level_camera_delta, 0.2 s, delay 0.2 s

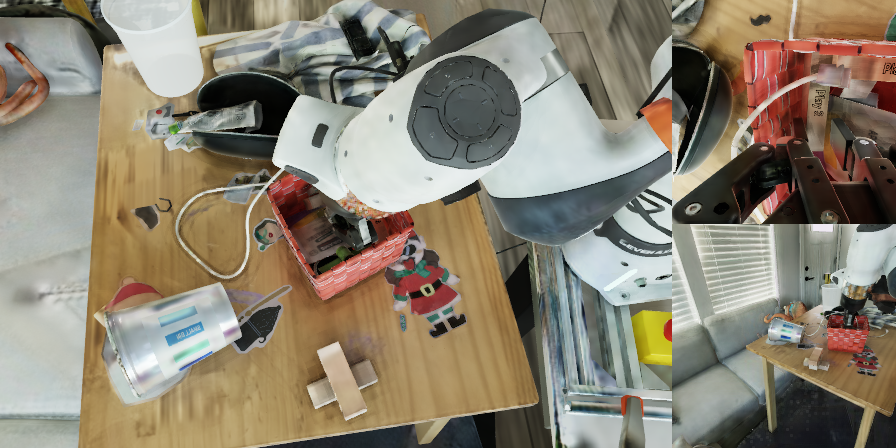R -15 572 319, -27 91 33, 41 41 -81, 25. Camera 625, 0 89 45, 100 0 0

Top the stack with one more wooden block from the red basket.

R495504502500503500499
